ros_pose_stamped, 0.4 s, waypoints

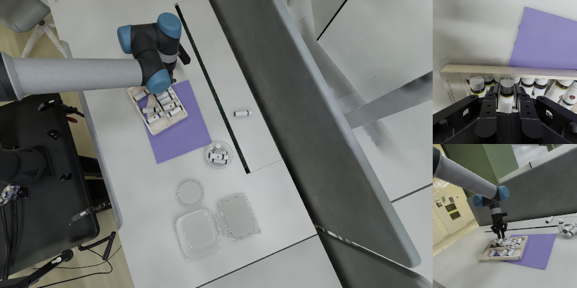R 631 148 59, -34 -6 -94, 17 -98 0, 20. Camera 677 -336 887, 6 16 -99, 92 -39 0
pose: {position: {x: 0.6307, y: 0.1478, z: 0.0592}, orientation: {x: 0.981, y: 0.086, z: -0.176, w: 0.015}}
gripper: {position: 0.0205}

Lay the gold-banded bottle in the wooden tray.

pose: {position: {x: 0.6309, y: 0.1478, z: 0.0586}, orientation: {x: 0.980, y: 0.086, z: -0.176, w: 0.015}}
gripper: {position: 0.0355}
